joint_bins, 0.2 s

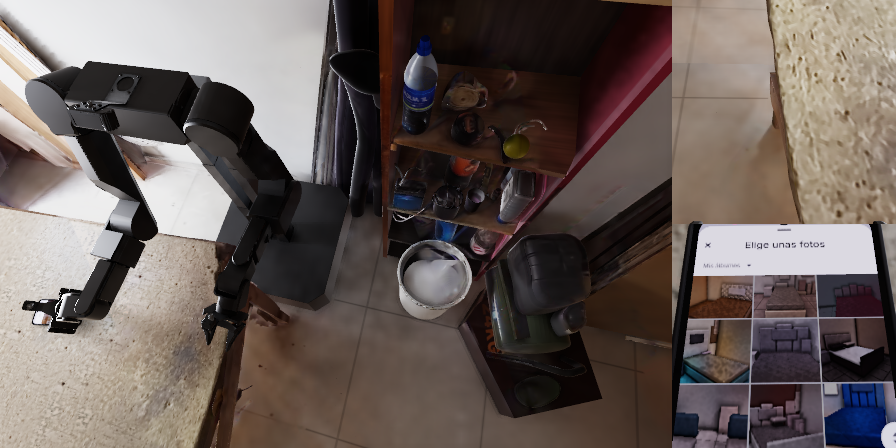R joints -30 -8 -7 -60 12 -77 43, 470 -341 23, 13 -73 -67, -98 -19 2, 80. L joints -3 -4 0 105 9 -2 -38, 443 198 84, 89 -10 -44, -7 -99 8, 52. Camera 431 639 1068, -35 -20 -91, -24 96 -12

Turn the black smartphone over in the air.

143 131 140 103 135 151 146 152 135 128 129 130 141 126 108 126
